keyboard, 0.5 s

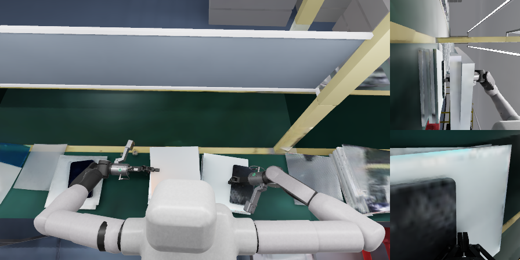R 191 1096 266, -57 81 13, -79 -59 18, 0. L -167 1049 307, 100 0 -5, 0 -100 1, 24. Camera 1175, 1 89 45, 100 -1 0

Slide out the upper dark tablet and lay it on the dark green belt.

R> d19 r56 s10 i3 e4 j5 z40 L> x24
